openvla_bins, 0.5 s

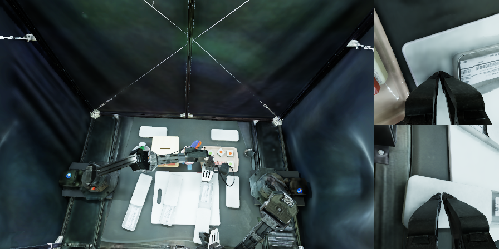R 67 551 1063, -61 -7 79, 2 -100 -7, 0. L 123 303 1203, 17 69 70, -24 72 -65, 0. Camera 1234, 2 -43 -90

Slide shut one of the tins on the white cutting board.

134 94 146 127 135 128 0 128 128 129 128 128 128 0
